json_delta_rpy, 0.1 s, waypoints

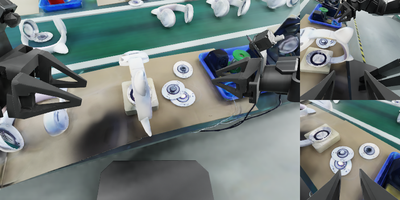R 450 -158 117, 47 71 -53, 84 -54 3, 32. L 348 152 208, 2 -89 -45, -93 -18 31, 49. Base. Camera 220 27 397, 50 0 -87, 0 -100 0

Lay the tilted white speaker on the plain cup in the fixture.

{"right": {"position": {"x": 13.3, "y": 17.9, "z": -35.6}, "rotation": {"roll": -1.5, "pitch": 0.3, "yaw": -6.4}}, "left": {"position": {"x": 0.0, "y": 0.0, "z": -0.1}, "rotation": {"roll": 0.0, "pitch": 0.1, "yaw": 0.0}, "grip": 0.50}, "base": {"forward": -0.1, "left": -0.5, "turn_left": 0.1}}
